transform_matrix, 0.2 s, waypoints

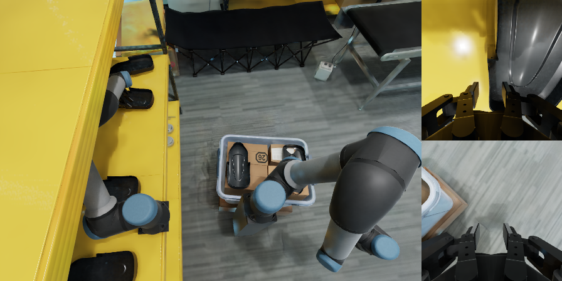R -167 -645 -28, 15 -21 -97, -82 -57 0, 34. L 649 406 74, -4 -41 -91, 99 -12 1, 34. Camera -180 -26 1044, 48 -2 -88, -9 -100 -2
right matrix: 0.555 -0.818 0.151 -0.167 -0.791 -0.575 -0.210 -0.645 0.259 -0.003 -0.966 -0.028; gripper: 0.034
left matrix: 0.110 0.993 -0.041 0.649 0.904 -0.117 -0.412 0.406 -0.414 0.008 -0.910 0.074; gripper: 0.034

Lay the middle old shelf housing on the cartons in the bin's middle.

right matrix: 0.555 -0.818 0.151 -0.167 -0.791 -0.575 -0.210 -0.645 0.259 -0.003 -0.966 -0.029
left matrix: 0.107 0.993 -0.045 0.646 0.902 -0.116 -0.415 0.406 -0.417 0.003 -0.909 0.055
